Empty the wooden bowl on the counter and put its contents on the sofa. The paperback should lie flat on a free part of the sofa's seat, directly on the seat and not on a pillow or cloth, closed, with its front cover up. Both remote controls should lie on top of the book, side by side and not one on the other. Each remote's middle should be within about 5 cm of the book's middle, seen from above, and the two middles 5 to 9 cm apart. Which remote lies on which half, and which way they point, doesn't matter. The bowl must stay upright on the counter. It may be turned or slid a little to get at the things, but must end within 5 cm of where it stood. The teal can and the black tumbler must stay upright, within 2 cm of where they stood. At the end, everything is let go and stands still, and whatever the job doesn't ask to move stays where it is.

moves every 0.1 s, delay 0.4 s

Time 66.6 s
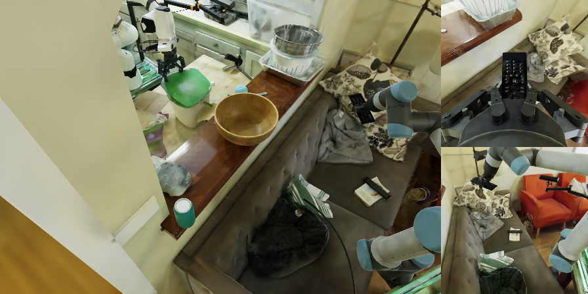C551 R663721482498584555598492516050

R563601530492493499490
R566606518493493500490
R573622506493492502490
R566610504494492501490
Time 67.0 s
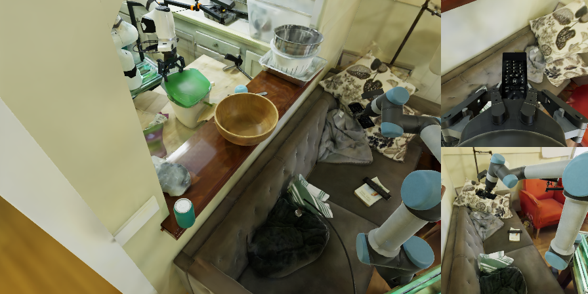C551 R683754501497589546596490525050

R561608489495492503490
R561616476496492503490
R554605477496494503490
R544596468497494504490
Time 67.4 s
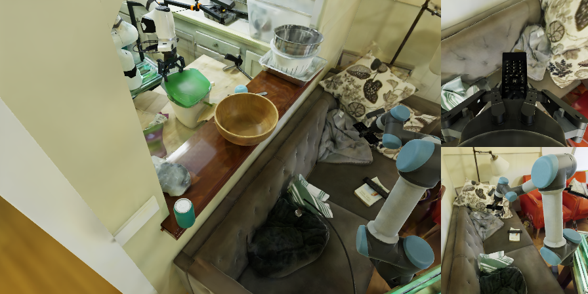C551 R709797507493593537593493535050

R539595459498493505490
R546623441498491507490
R531602443500493506490
R519581449501495505490
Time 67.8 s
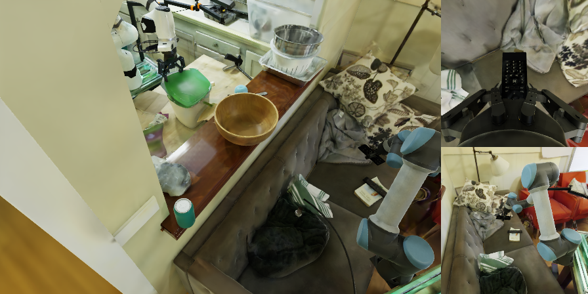C551 R728833501487594531590498543050

R510559460501496504490
R505535474501498503490
R501516488
R500504496
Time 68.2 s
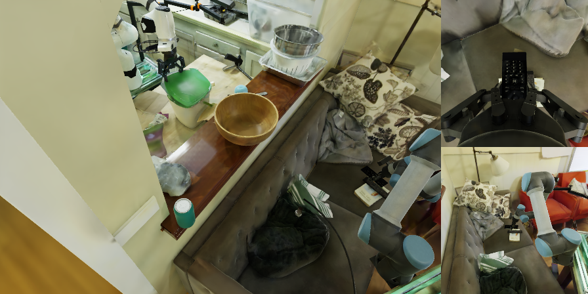C551 R741870483478593528586505551050

hold
hold
hold
R499507500
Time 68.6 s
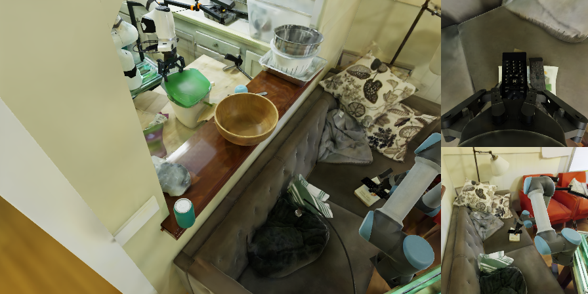C551 R743882474475592529584507553050

R499513500
R500517500
R500516500
R500516501
R500516501
R501517501
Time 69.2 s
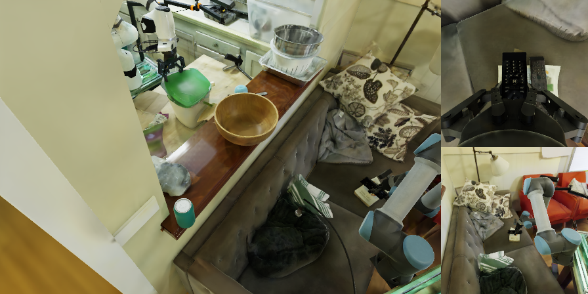C551 R743885474474592529584507553050

R500516501
R500514501
R500512501
R501509501
